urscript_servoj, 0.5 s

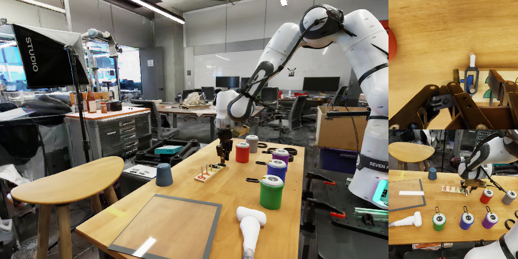R joints -21 30 14 -122 -14 150 10, 563 -65 46, -2 0 -100, 12 99 -1, 37. Camera 251 832 426, 46 -86 -23, -88 -48 -1
servoj([-0.3666, 0.5254, 0.2424, -2.1222, -0.2388, 2.6105, 0.1712])
rq_move(143)

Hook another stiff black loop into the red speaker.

servoj([-0.3529, 0.5797, 0.2248, -2.0978, -0.2534, 2.6600, 0.1831])
rq_move(142)
